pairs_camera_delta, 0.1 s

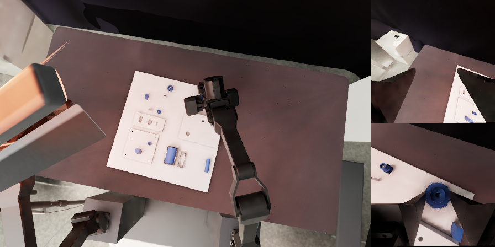R 83 -97 957, -10 -33 94, 98 -20 3, 47. L -374 -60 688, -12 -64 75, 98 -18 1, 86. Camera 965, -1 -18 -98

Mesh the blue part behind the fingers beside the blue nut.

R: position x=-1 y=+2 z=+7 rotation rx=-0.2 ry=+0.1 rz=+0.0 grip=-1 | L: position x=+0 y=+0 z=+0
